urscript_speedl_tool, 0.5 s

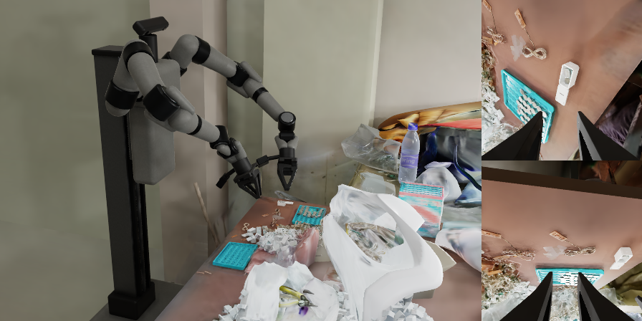R 56 747 1719, 47 87 -12, 25 0 97, 21. L 162 759 1815, -2 79 -61, 2 61 79, 30. Camera 819, 0 34 94, 100 0 0

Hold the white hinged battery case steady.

speedl(in_tool([-0.049, 0.118, 0.048, 0.00, -0.13, 0.02]), a=5) # right
rq_move(193) # right
speedl(in_tool([-0.020, 0.028, -0.015, 0.41, 0.00, 0.01]), a=5) # left
rq_move(170) # left
